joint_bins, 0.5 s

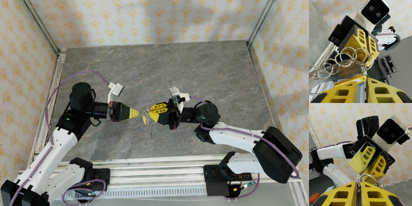R joints 44 72 26 70 -45 41, 152 10 318, -4 96 29, 91 15 -38, 3. L joints -20 53 43 -4 72 -49, 153 66 316, -10 -99 -8, -46 -3 89, 9. Camera -170 -3 975, 48 0 -88, -3 -100 -2

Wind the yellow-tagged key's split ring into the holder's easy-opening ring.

128 128 128 128 128 128 0 122 127 125 133 122 124 23
